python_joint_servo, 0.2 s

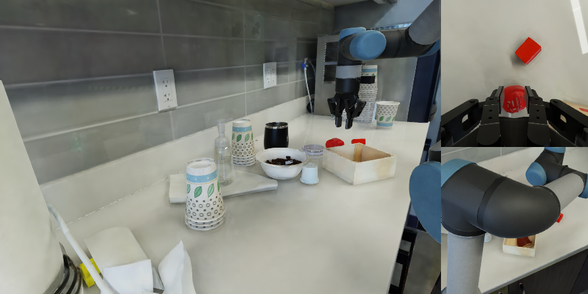R joints -226 -71 99 -118 -90 53, 503 -330 102, 1 0 -100, -99 16 -1, 29. Camera 83 535 328, 76 -57 -31, -62 -78 -7
arm.servo_j([-3.949, -1.240, 1.722, -2.059, -1.569, 0.923])
arm.gripper.move(0.029)

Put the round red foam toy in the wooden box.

arm.servo_j([-3.934, -1.244, 1.738, -2.071, -1.570, 1.005])
arm.gripper.move(0.071)
